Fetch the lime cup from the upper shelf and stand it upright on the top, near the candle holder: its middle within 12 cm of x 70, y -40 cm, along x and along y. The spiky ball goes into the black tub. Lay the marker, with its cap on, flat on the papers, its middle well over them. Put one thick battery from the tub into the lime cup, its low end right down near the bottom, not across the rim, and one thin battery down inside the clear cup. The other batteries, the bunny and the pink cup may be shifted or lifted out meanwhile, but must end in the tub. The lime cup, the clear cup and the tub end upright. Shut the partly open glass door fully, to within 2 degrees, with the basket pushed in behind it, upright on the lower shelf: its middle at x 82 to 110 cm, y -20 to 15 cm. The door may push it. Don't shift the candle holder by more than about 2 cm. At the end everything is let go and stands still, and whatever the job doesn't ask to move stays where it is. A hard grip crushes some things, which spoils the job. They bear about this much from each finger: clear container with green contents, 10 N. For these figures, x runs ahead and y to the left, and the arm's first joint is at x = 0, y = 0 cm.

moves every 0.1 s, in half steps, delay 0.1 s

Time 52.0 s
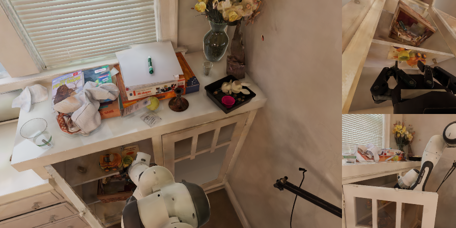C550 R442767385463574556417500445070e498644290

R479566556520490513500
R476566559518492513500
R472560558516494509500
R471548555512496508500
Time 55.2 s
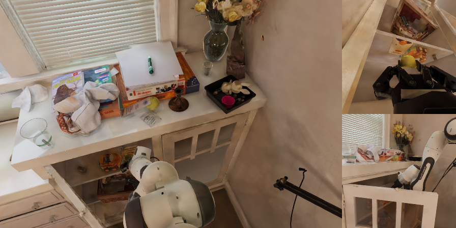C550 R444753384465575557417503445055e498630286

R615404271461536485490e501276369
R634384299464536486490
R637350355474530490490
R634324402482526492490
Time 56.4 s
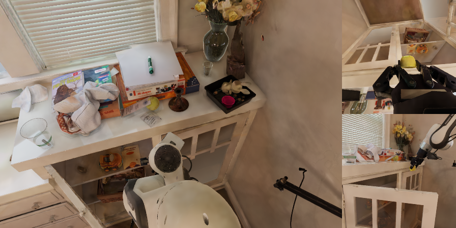C550 R487698359487588547402497479055e518577241

R620376560496534518490
R621384578497536523490
R623394592498538525490
R622400600498540525490
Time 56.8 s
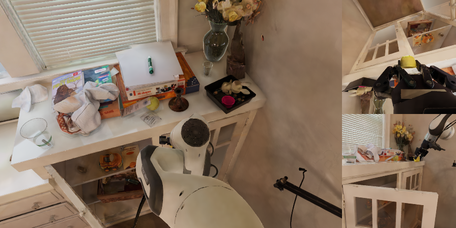C550 R507678370489587548401487500054e521575235

R619416612499538528490
R616430624498538530490
R611454639496534533490
R610472650496530533490
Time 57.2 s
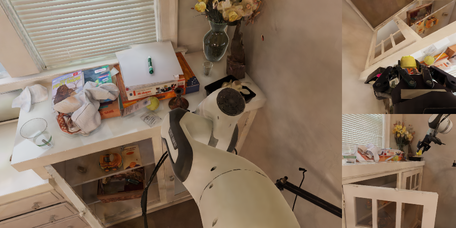C550 R524665382488586550404477516054e524576239

R606490659498526534490
R606500666498524534490
R603504667500522535490
R601504666500520535490
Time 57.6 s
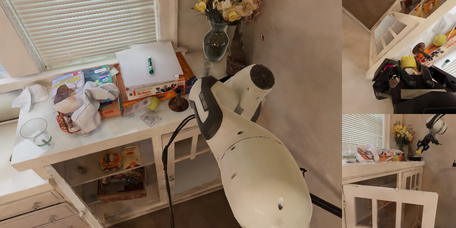C550 R540662401482584550411464528054e529584255

R593502655501520533490
R586500646500518530490
R569498625502514525490
R555498608504512521490
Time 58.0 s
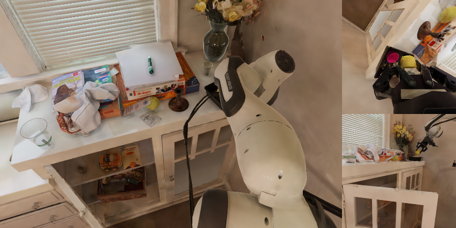C550 R556662422475582551420452537054e538601273

R534498576503510517490
R517496551503506512490
R506494531502504510490
R502492521503504508490
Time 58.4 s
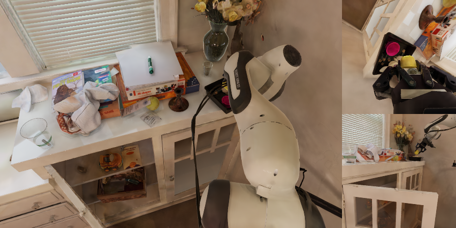C550 R560663429473581552423449539054e542612280

R502494514501504507490
R502496510501504507490
R502500505499502506490
R505502504
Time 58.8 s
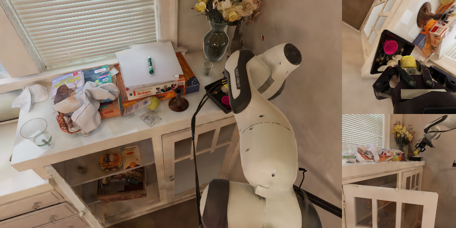C550 R559661431472580553424447539054e542614282

R504502502
hold
hold
hold
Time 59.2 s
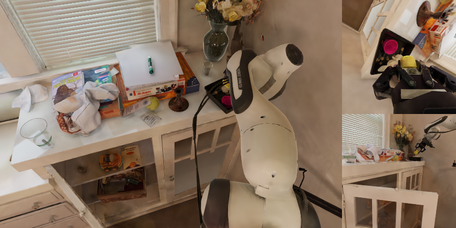C550 R560662432471580553425446539054e543616283

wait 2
R498504499496516514490
R499510502491532529490
R501518503486552546490
R505526504482566555490
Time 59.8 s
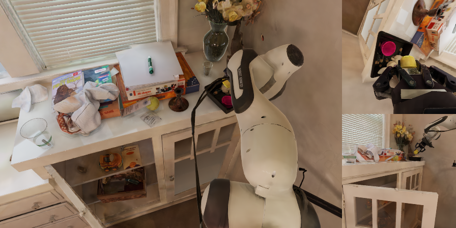C550 R559662432467578554438439550054e543616283

R506534505479574561490
R508538506479576561490
R506544505479574561490
R507546503480572559490
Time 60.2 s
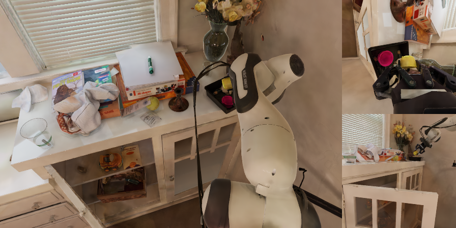C550 R559665434463573558477433570054e543617283

R507538499488562556490
R508530497493554554490
R508518493500542548490
R508506486504534545490
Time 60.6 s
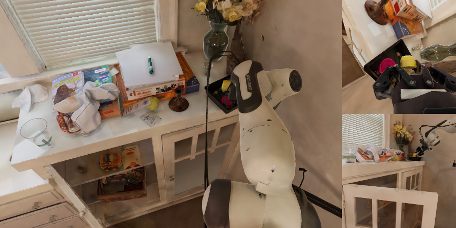C550 R560670437461565565519437575054e544617282

R510498483507530543490
R510494478508526541490
R507494475506524540490
R507496475507522538490
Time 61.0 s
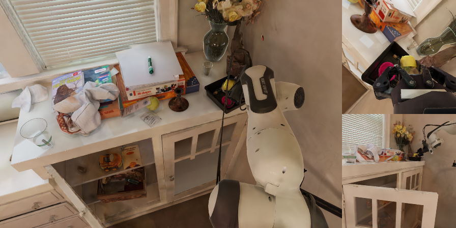C550 R563670438456551574545442568054e547616281

R505498474506520536490
R505500474506518531490
R501504472503512519490
R499506473499508508490
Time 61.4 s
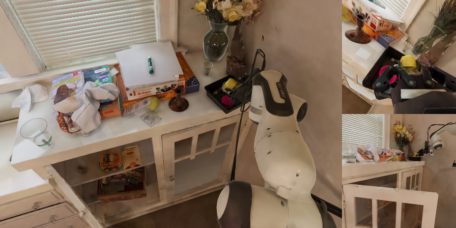C550 R564668437453538580562450560054e550615279

R495508476496504498490
R495510478495504496490
R495510478495504496490
R495510478495504496490
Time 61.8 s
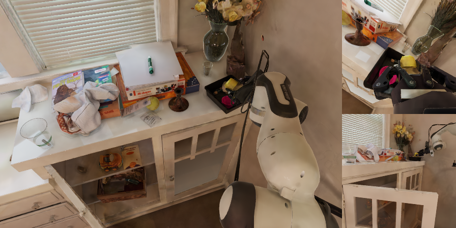C550 R565667437453536581565452559054e551614279

R495512478495502496490
R492518479
R494524484
R496524489
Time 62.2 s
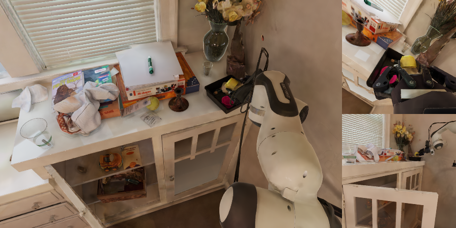C550 R564667435455537581565451559054e550611277

R497516497
R499506502
R500498504
R502496505
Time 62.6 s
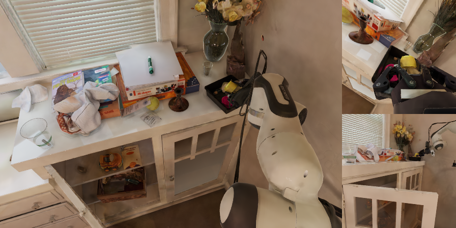C550 R564669434455539580564452560054e550611276

R502496505
R502496505
R502496505
R504472495507496479490
R505448485511490457490
R487440466515480432490
R462444448516472415490
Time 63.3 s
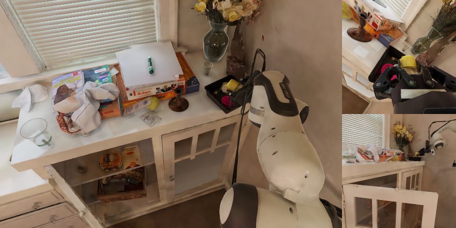C550 R565663433458540581554439558054e548607274

R422470424515462402490
R393494406514454390490
R375512394513448383490
R365520385514444379490
